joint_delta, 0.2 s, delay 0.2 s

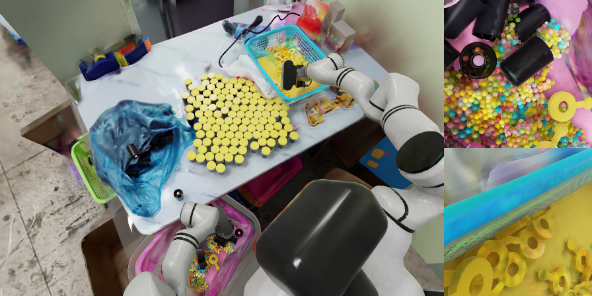R joints 27 80 -101 -34 -137 -37 122, 436 -632 49, 44 -42 -79, 58 -54 61, 6. L joints -53 -125 141 49 133 81 -132, 209 129 -88, -16 23 -96, -93 29 23, 18. Camera 127 98 838, 32 -31 -89, -70 -72 0

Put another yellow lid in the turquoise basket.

R493488500464493477519520 L494476522428483447523499
